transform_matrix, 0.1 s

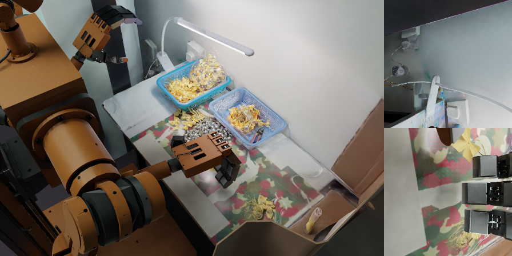R 377 -212 60, -4 -9 -100, -47 88 -6, 32, tips -131 -56 129, -140 -99 124, -107 -119 125, -86 -144 112. L 406 434 164, 57 2 -82, 54 75 39, 121, tips -131 38 143, -217 178 106, -192 209 104, -161 232 94. Camera -44 -709 1049, 37 53 -76, 82 -58 0
right matrix: -0.882 -0.470 -0.041 0.377 -0.465 0.881 -0.086 -0.212 0.077 -0.057 -0.995 0.060; gripper: 0.032; thumb: -0.131 -0.056 0.129; index: -0.140 -0.099 0.124; middle: -0.107 -0.119 0.125; ring: -0.086 -0.144 0.112
left matrix: -0.619 0.537 0.573 0.406 0.666 0.745 0.021 0.434 -0.416 0.395 -0.819 0.164; gripper: 0.121; thumb: -0.131 0.038 0.143; index: -0.217 0.178 0.106; middle: -0.192 0.209 0.104; ring: -0.161 0.232 0.094

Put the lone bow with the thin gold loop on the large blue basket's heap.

right matrix: -0.882 -0.469 -0.044 0.380 -0.465 0.882 -0.079 -0.208 0.075 -0.049 -0.996 0.072; gripper: 0.031; index: -0.141 -0.099 0.124; ring: -0.085 -0.144 0.112
left matrix: -0.619 0.536 0.574 0.407 0.666 0.746 0.020 0.436 -0.418 0.395 -0.818 0.163; middle: -0.191 0.209 0.105; ring: -0.160 0.232 0.094
